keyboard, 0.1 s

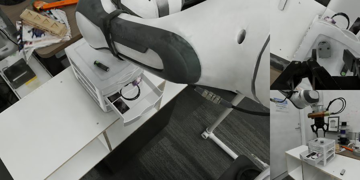R -22 548 417, -1 100 8, -37 7 -93, 53. Camera 786, 0 89 46, 100 0 0

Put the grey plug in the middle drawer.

> a2 w3 q1
